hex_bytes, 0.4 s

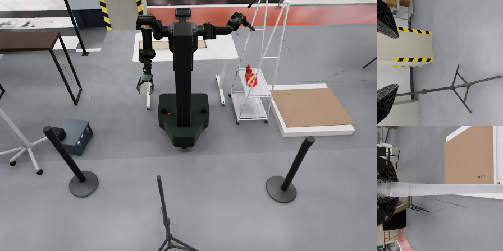R 753 1489 2620, 82 57 5, -7 1 100, 17. L -338 1412 1468, -8 57 -81, 99 -1 -10, 75. Camera 1717, 1 77 63, 100 -1 0

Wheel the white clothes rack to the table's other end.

7E98097F67F57F37FAFFF800800800800800800364
